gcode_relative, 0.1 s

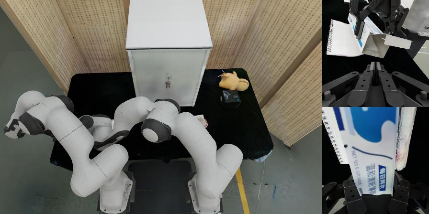R 272 494 55, 16 41 -90, -97 -12 -23, 58. L 274 579 34, -22 -89 -40, -97 14 21, 4. Camera -194 2 1182, 52 0 -86, 1 -100 1

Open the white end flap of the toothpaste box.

T1 G91 G1 X0.4 Y-0.3 Z0.9
T2 G91 G1 X0.0 Y0.0 Z0.0 A0.0 B0.0 C0.0 S18.1
